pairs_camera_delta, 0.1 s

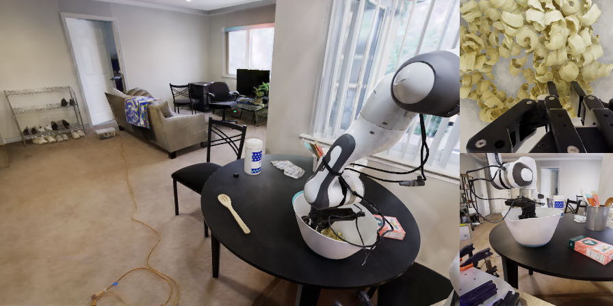R 346 328 897, 0 92 40, -99 4 -10, 20. Camera 706, 1 -91 -41

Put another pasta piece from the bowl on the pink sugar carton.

position x=-1 y=-1 z=+0 grip=+6
